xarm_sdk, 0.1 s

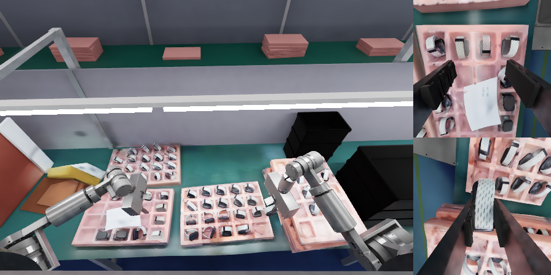R 440 -291 255, 1 0 -100, 96 28 1, 19. L 480 298 186, 1 -21 -98, -100 -1 0, 59. Base. Camera 60 2 1116, 69 0 -73, 0 -100 0
right.set_servo_cartesian([440.0, -291.3, 254.8, 179.7, 0.4, 106.0])
right.set_gripper_position(171)
left.set_servo_cartesian([479.6, 298.0, 186.0, -179.8, -12.0, -89.4])
left.set_gripper_position(525)
base.move(0.0, 0.0, 0.0)

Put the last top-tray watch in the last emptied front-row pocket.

right.set_servo_cartesian([426.3, -272.0, 218.2, 179.6, -0.2, 97.0])
right.set_gripper_position(63)
left.set_servo_cartesian([479.6, 298.2, 186.0, -179.8, -12.0, -89.5])
left.set_gripper_position(528)
